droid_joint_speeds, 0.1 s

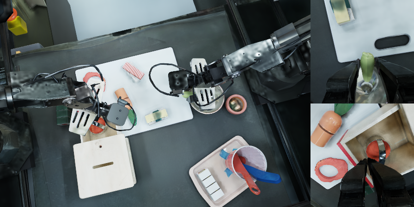R joints 2 0 29 -4 57 39, -5 -137 101, 6 6 -100, 84 -54 2, 0. L joints 2 -9 47 -5 30 13, 3 150 71, -4 -34 -94, -99 12 0, 23. Camera 156 -8 769, -21 7 -97, 26 96 1

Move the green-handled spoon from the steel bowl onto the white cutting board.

[-0.09, -0.10, 0.00, 0.02, 0.10, -0.09, 1.00, 0.00, 0.00, 0.00, 0.00, 0.00, 0.00, 0.73]
